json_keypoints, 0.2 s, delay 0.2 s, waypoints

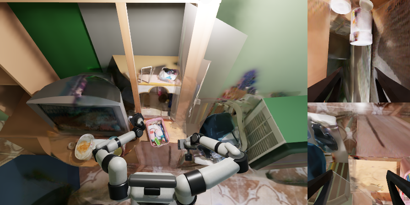R 324 -216 119, 15 1 -99, -1 100 1, 79. L 555 198 112, 59 58 -57, -70 71 0, 46. Camera -108 -20 1325, 56 4 -83, 4 -100 -1
{"right": {"points": [306.1, -217.0, 237.6, 324.8, -265.5, 118.6, 323.3, -166.5, 119.3]}, "left": {"points": [484.9, 128.8, 180.0, 532.1, 221.5, 111.8, 578.3, 174.7, 111.9]}}

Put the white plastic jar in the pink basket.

{"right": {"points": [306.1, -217.3, 237.2, 324.8, -266.3, 118.2, 323.4, -166.2, 118.9]}, "left": {"points": [493.6, 139.7, 133.3, 540.5, 232.7, 65.0, 587.5, 184.9, 65.0]}}
